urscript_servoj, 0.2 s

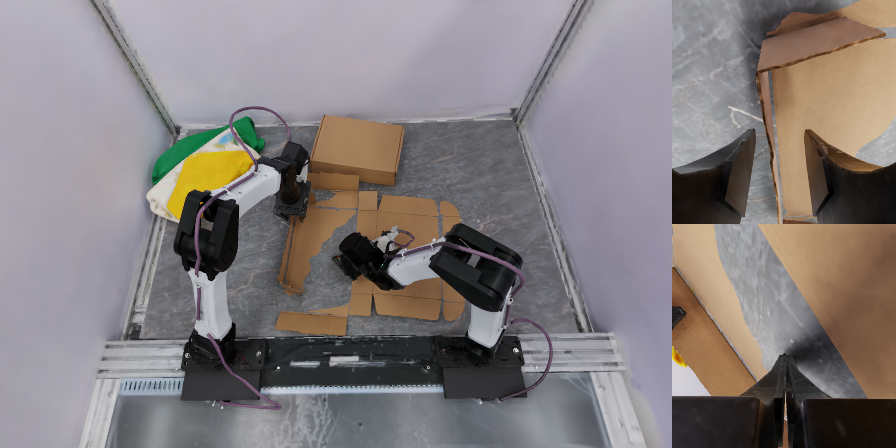R joints 55 106 42 14 17 105, 257 27 14, 60 34 -73, -60 -42 -69, 0. L joints -23 117 85 -44 -3 -13, 375 149 44, 24 -5 -97, -16 -99 1, 38. Camera -163 -2 982, 48 3 -88, -1 -100 -4
servoj([0.9528, 1.8430, 0.7287, 0.2511, 0.3050, 1.8257]) # right
rq_move(255) # right
servoj([-0.3960, 2.0378, 1.4852, -0.7672, -0.0556, -0.2348]) # left
rq_move(141) # left

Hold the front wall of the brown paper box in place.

servoj([0.9528, 1.8419, 0.7342, 0.2167, 0.3093, 1.8257]) # right
servoj([-0.3908, 2.0418, 1.4625, -0.7500, -0.0771, -0.2589]) # left
rq_move(142) # left
